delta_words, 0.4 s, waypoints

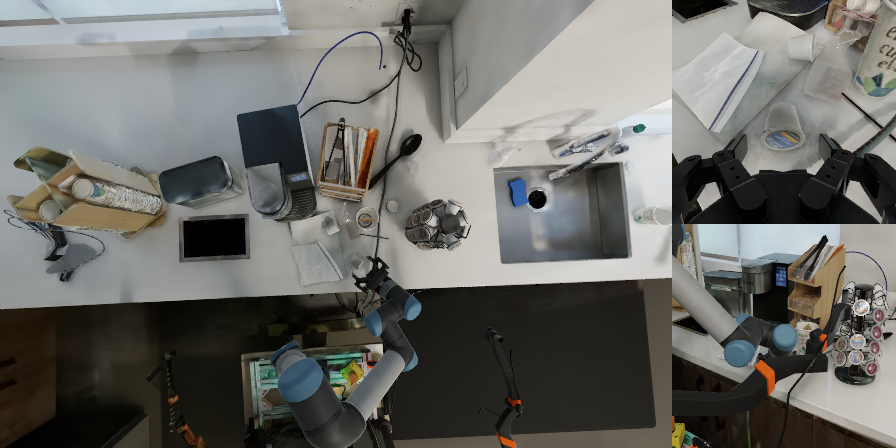R 102 1440 -86, -55 69 47, 66 3 75, 80. Camera 1470, 0 100 6, 100 0 0

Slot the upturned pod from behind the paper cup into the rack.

R right 0 tipaway 0 close 43
